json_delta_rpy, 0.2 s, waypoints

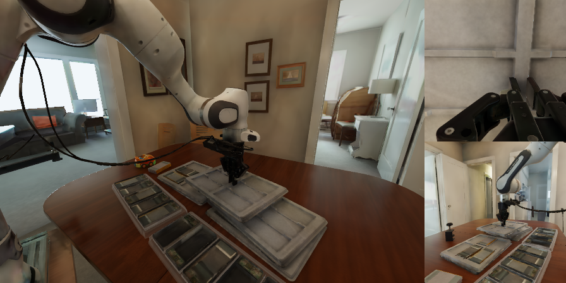R 636 -99 95, -2 0 -100, 3 100 0, 16. Camera 181 -494 438, 64 72 -29, 74 -67 -2

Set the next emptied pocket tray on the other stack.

{"arm": {"position": {"x": 13.8, "y": -81.2, "z": -2.5}, "rotation": {"roll": 0.0, "pitch": 0.0, "yaw": -3.3}, "grip": 0.00}}
